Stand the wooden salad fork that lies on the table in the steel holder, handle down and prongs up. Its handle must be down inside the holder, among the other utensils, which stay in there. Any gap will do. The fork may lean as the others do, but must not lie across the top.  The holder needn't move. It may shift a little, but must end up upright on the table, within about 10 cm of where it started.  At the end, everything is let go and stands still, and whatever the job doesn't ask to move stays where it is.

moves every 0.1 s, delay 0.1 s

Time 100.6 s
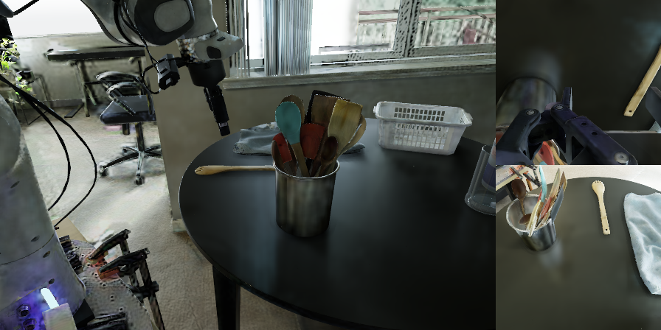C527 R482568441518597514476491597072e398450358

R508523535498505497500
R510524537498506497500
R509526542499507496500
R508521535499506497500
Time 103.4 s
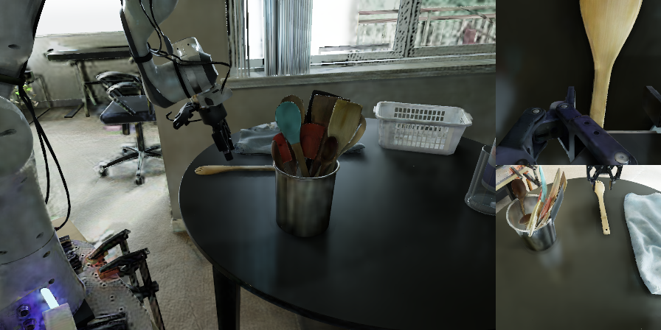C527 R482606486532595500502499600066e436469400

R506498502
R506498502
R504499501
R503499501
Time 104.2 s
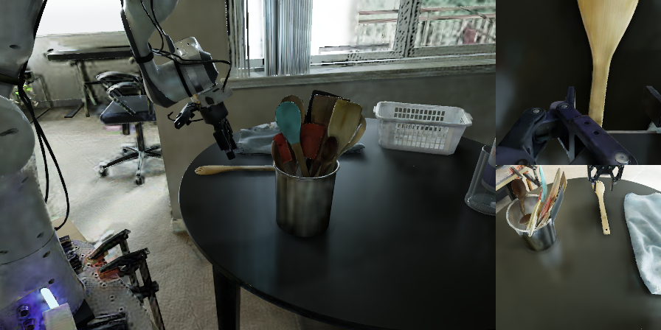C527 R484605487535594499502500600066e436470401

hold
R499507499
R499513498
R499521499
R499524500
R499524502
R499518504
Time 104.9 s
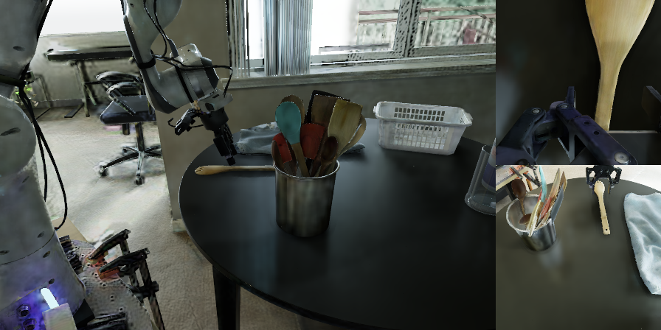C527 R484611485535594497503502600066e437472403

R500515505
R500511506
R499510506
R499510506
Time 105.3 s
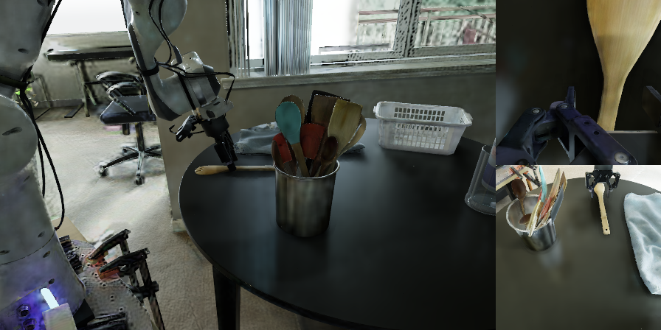C527 R484615485535594497503502600066e438474405

R498508505
R498509505
R498509505
R499507505
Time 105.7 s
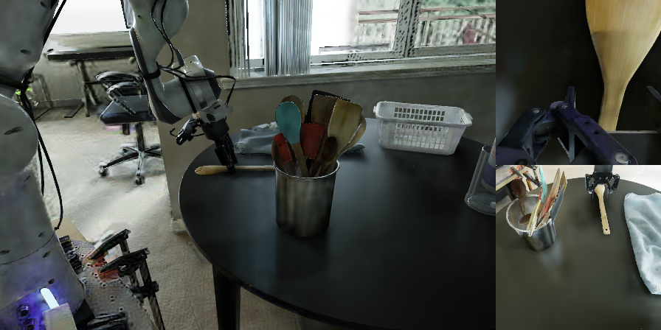C527 R484617485535593497503502600066e438476407

R499505505
R499502505503500501460
R498501505503500501460
R498500504503499501460
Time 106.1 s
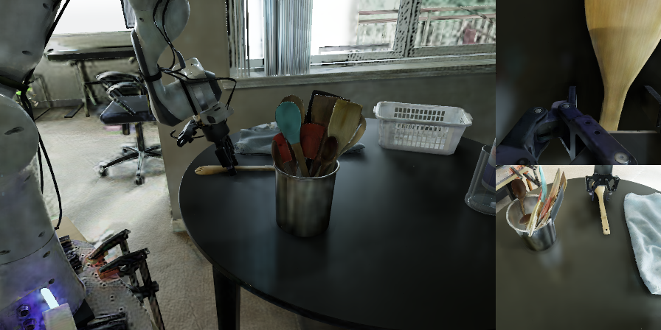C527 R485619486535593497503502600058e439477407

R498502501501499501460
R498503498500500501460
R498504495499500501468
R497503495499500501478
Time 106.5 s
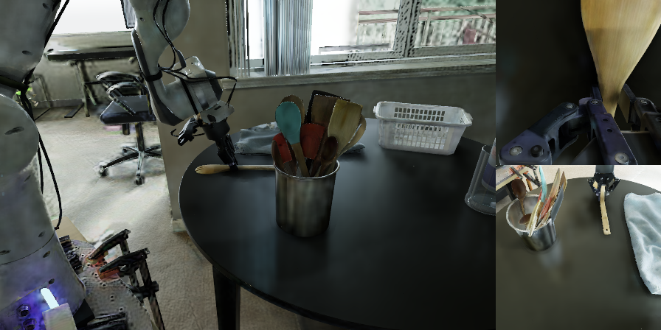C527 R485618487535594500503499600022e439476407

R496501495499500501478
R496501495499500501478
R496501495
R496501495
R496501495
R496501495
R497501495
R497501495
R497501495
R497501495
R497501495
R497501495
R497501495
R497501495
R495492494
R494483493500501502490
R486464486503504505490
R479445480506507508490
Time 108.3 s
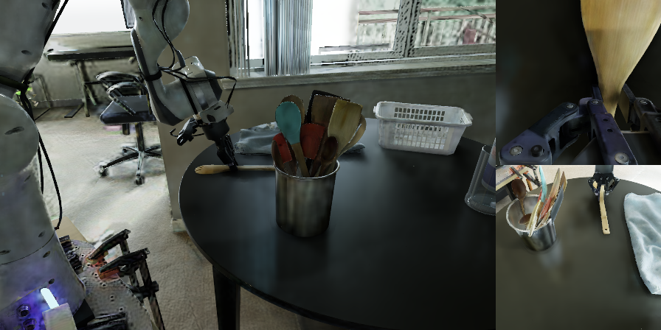C527 R484617486534594499504500600022e438475406

R473429472510511510490
R471421464513513512490
R478438468510509508490
R478442461511510508490
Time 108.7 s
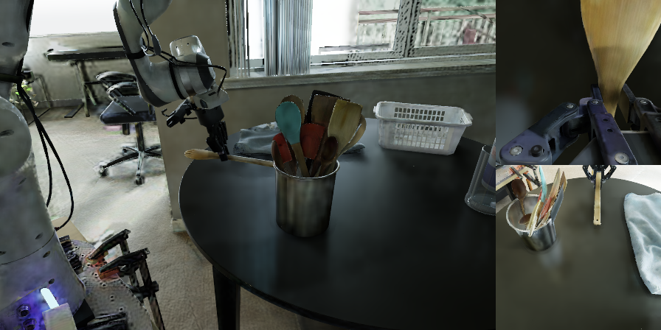C527 R477603481523597504516492598022e433465396

R476444458512512509490
R474441452515514512490
R477435447515515511490
R482432441516516510490
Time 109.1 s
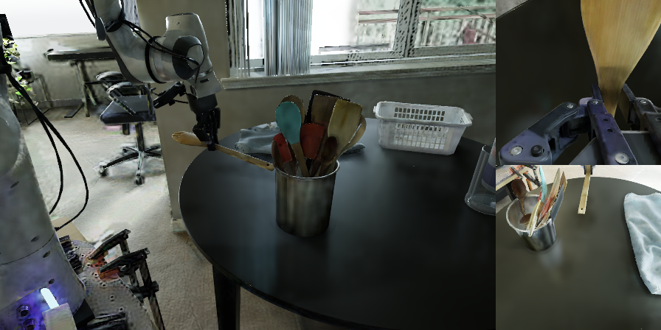C527 R470590471511599512532485594022e421455381

R488446455512511505490
R488447453511510506490
R490447451511511508490
R492442447514514512490
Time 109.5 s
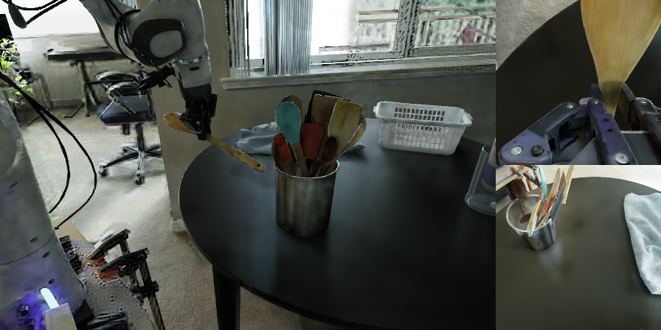C527 R467577457504597523547478585022e403450366

R498436445516515513490
R500434445517515513490
R505434446518515513490
R510436447518515513490
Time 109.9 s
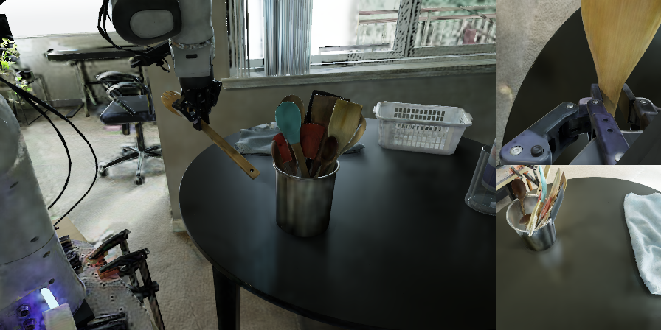C527 R469563440495594535565476572022e389451351

R519439450518516513490
R526441453518516513490
R535444458518516513490
R543444463518516514490
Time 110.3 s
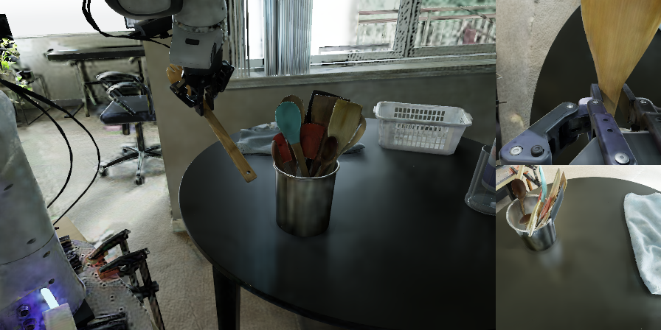C527 R475548424490586550580476555022e380455341

R547450472516514512490
R548457480514512511490
R549464486512511511490
R538474493508507508490
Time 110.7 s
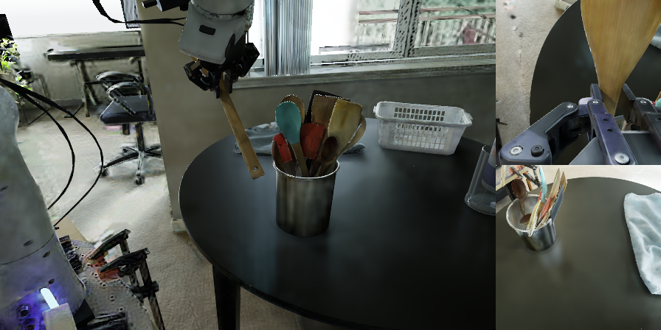C527 R486536414490576565590479538022e381455340

R541477496508507508490
R544477498508507509490
R550474498510509510490
R542478498508507508490
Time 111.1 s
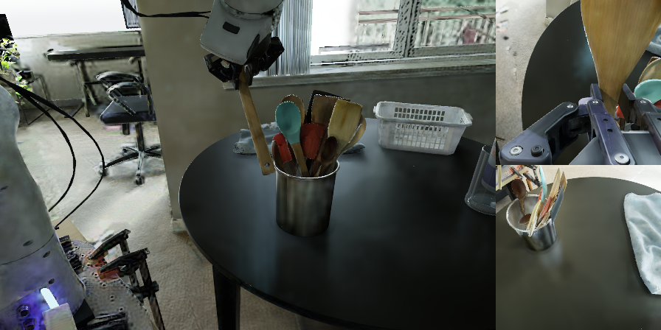C527 R495533412490571570594483530022e388452342

R545480502508507509490
R547482507508508509490
R553481510510510510490
R543484509507507508490
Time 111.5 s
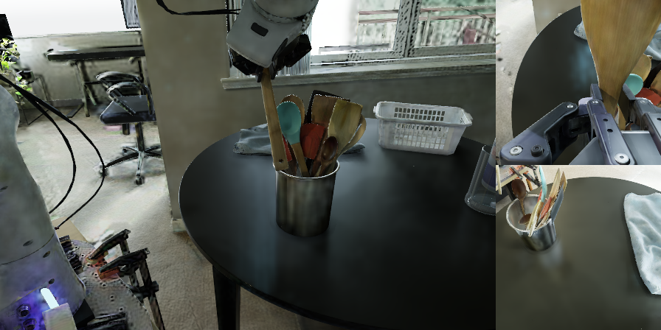C527 R507529411492563577598489519022e399450346

R541487513507506508490
R538489517507506508490
R536489519507506507490
R533490518507506506490
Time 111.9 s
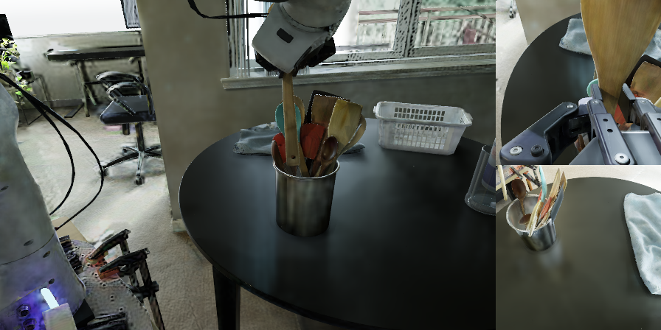C527 R517529414494557582599496510022e408450351

R529490516506505505490
R524488512505503504490
R520488511504503504490
R517488511504502503490
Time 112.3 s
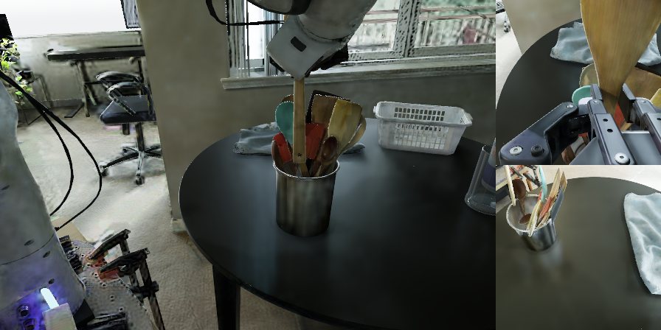C527 R523530417496554584600500505022e414450354

R515488512504502503490
R514489512504502503490
R514490512504502503490
R514490512504502502490
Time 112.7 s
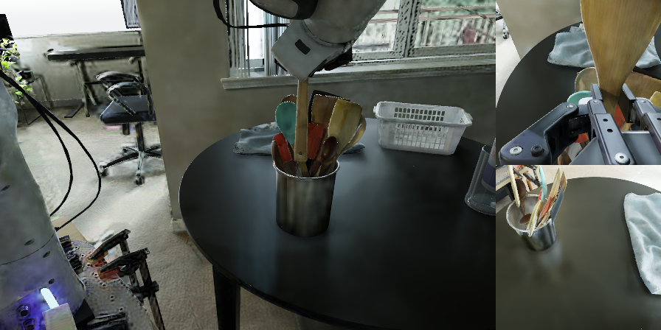C527 R525530419496552585600502503022e417450355

R512489509503501502490
R511488507
R510487506
R509486505
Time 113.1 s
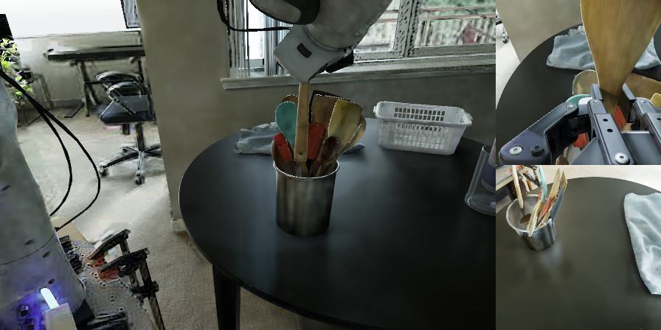C527 R526531421496551586600504502022e418451356

R508486505
R508487505
R507489504
R505493503
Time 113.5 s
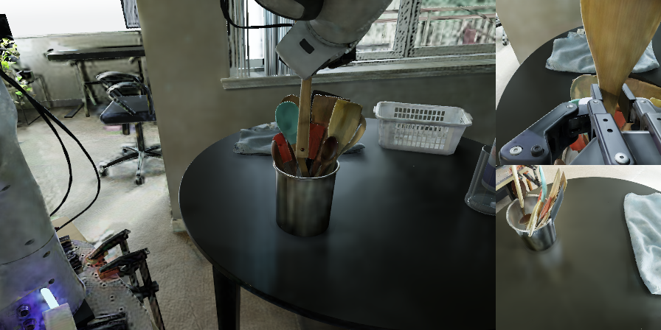C527 R527529422497550587600504502022e419451356

R503497501
hold
hold
hold
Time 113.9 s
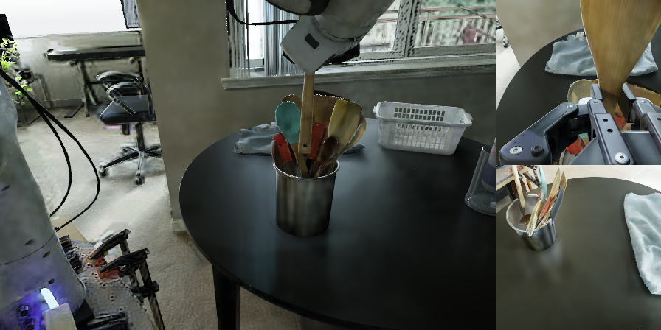C527 R529528422496549587600505502022e420451357

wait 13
R498507497
R497513495
R496528491
R496540488
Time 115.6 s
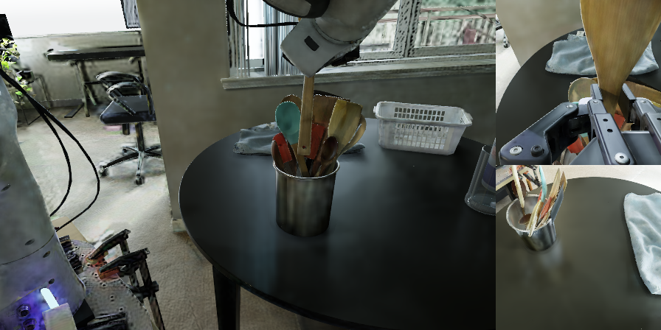C527 R528529421496549587600505502022e420451357

R498538490
R500544490
R501547490
R502541491
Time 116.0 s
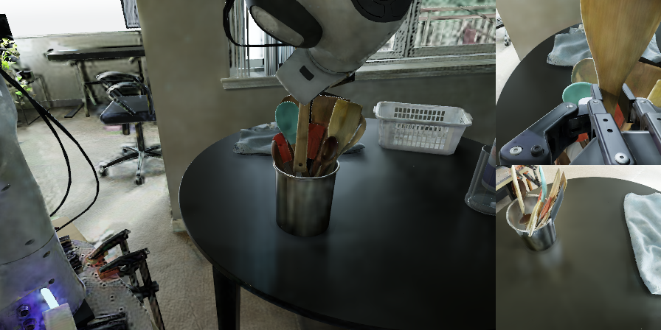C527 R527537419496549587600506502022e422451358

R503544491
R503546490
R503537492
R503536492
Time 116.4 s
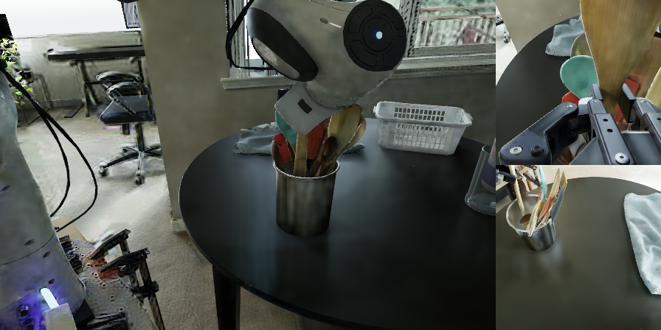C527 R526549417495548587600506502022e428453361

R502534492
R501534492
R500534492
R500528493
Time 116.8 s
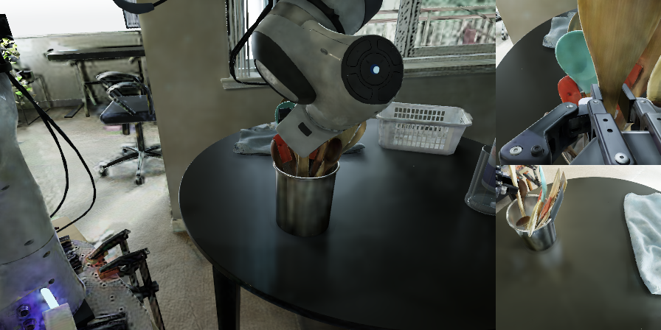C527 R526557416496548587600505502022e432454363

R500525494
R500522495
R500520495
R499520495
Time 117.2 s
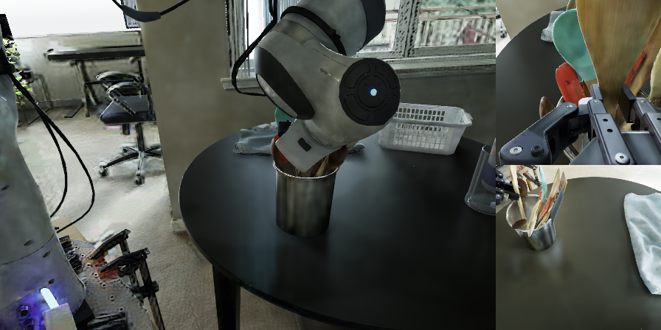C527 R526562415496549587600505502022e435456364

R499517495
R499517495
R500516495
R500516495
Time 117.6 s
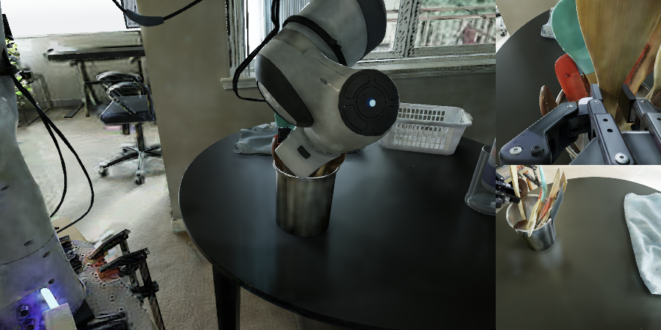C527 R526565415496549587600505502022e437456365

R500514496
R500511496
R500509496
R500508497
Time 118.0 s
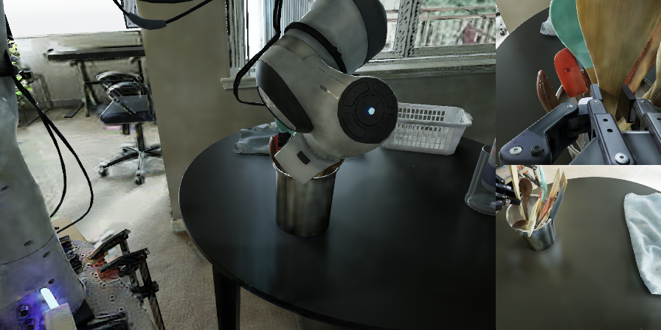C527 R526567414496549587600505502022e438457365

R500507497
R500507497
R500506497
R500505498
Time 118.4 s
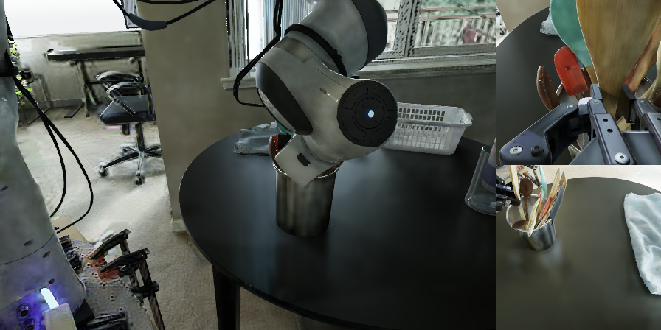C527 R526568414496549587600505502022e438457366

R500504499
hold
hold
R501498501
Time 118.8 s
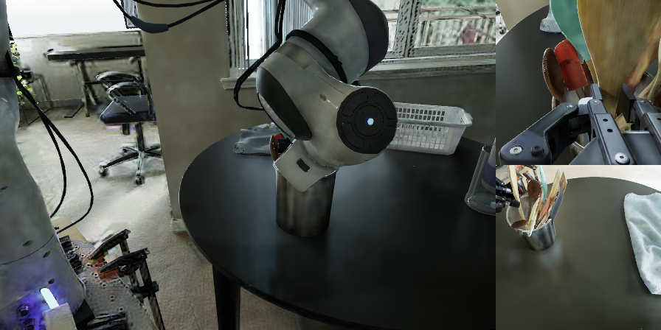C527 R526569413496549587600505502022e439458366

R501498501
R501498501
R501498501
R501498501
R501498501
R501498501
R501498501
R501498501
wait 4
R500500500500501500518
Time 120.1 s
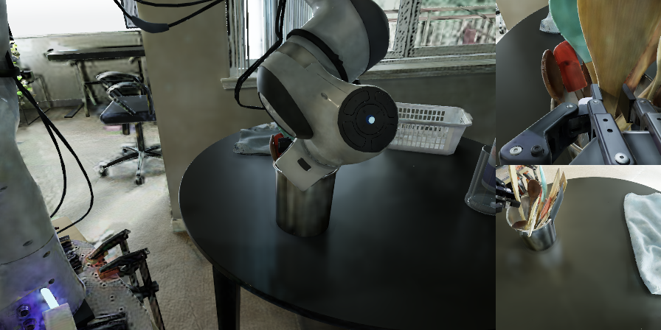C527 R526569414496549587600504502022e439458366

R500500500500501500518
R500500500500501500518
R499500499500501500511
hold
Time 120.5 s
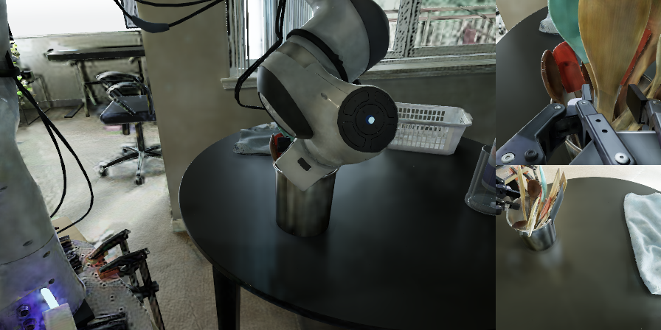C527 R526569414496549587600504502039e439458366

hold
hold
R498501499
R498501500
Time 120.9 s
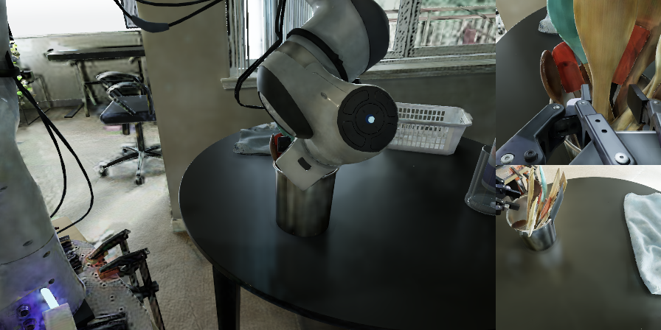C527 R527569414497549587600504501040e439458366

R498500500
hold
R499496495
R500491490
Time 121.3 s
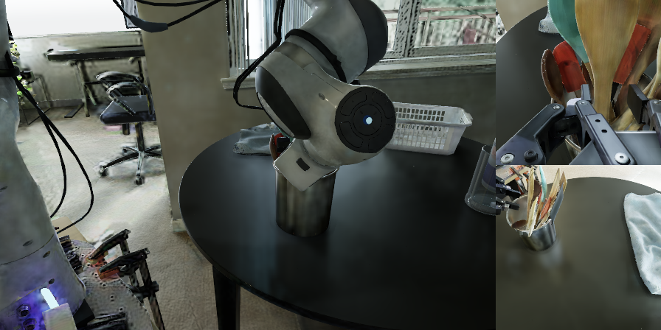C527 R526569413497549587600504501040e439457365

R500482479
R500474468
R498468460499498501510
R496463458500498501510
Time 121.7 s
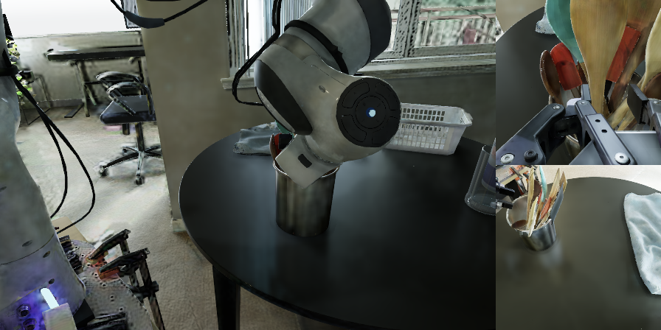C527 R528565409499549587600503499041e436456363

R496467464500497501528
R497474472500497501519
R497485483500496502517
R497493491499496502507
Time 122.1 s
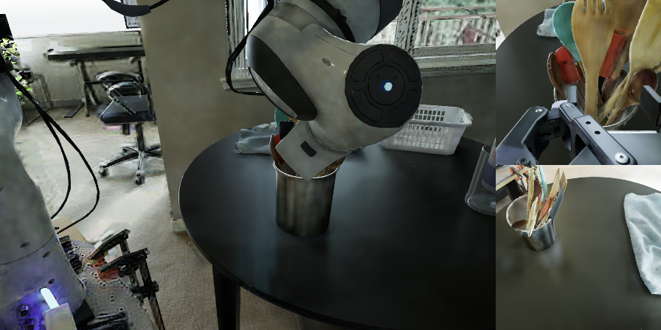C527 R528556399501549587600502498066e431454359

R497499496499496502500
R497501497499496502500
R497500497499496502500
R497500497499496502500
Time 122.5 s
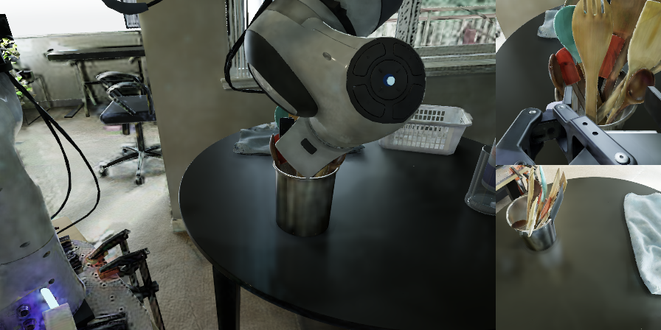C527 R527555398501549587600503498070e430454358

R499500497499496502500
R501501497
R502502497
R503504498
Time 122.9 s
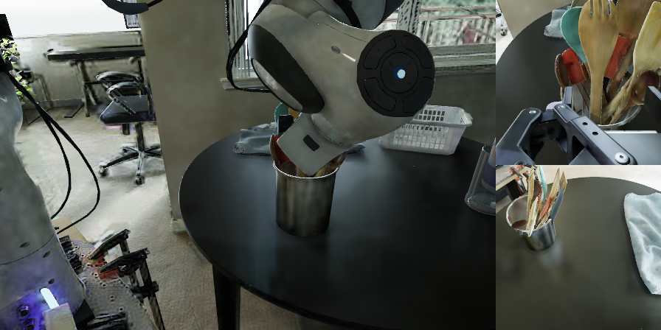C527 R526554397497549587600504501070e431454358

R502504500
R501503501
hold
hold
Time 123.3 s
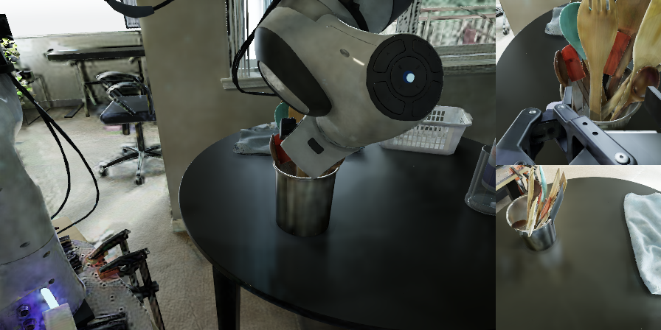C527 R527555397496550587600505502070e432454358

hold
hold
hold
hold
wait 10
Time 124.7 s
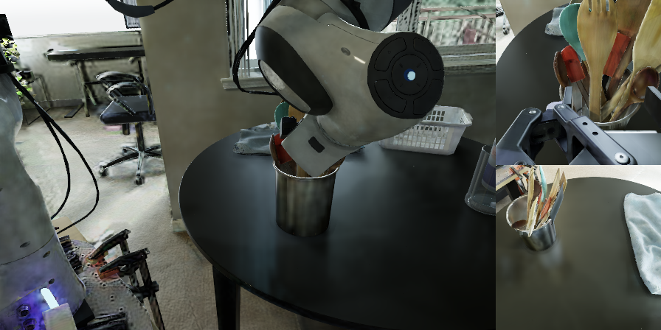C527 R527555397496550587600505502070e432454359

done
